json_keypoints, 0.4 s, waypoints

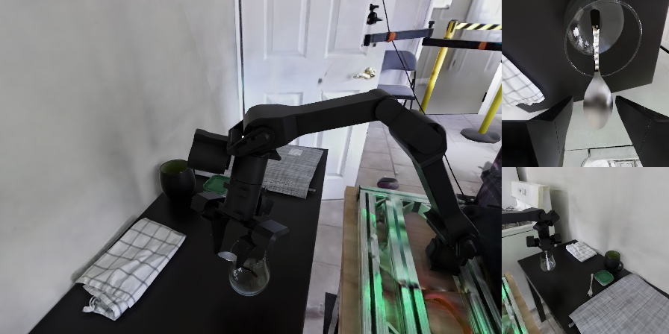R 426 232 140, 12 42 -90, -94 33 2, 51. Camera 264 533 539, 30 -79 -53, -94 -33 -3
{"arm": {"points": [411.2, 182.0, 248.0, 459.5, 220.6, 139.1, 392.0, 244.0, 140.9]}}

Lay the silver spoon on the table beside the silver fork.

{"arm": {"points": [410.6, 182.2, 247.1, 457.7, 221.1, 138.1, 391.8, 243.8, 140.0]}}
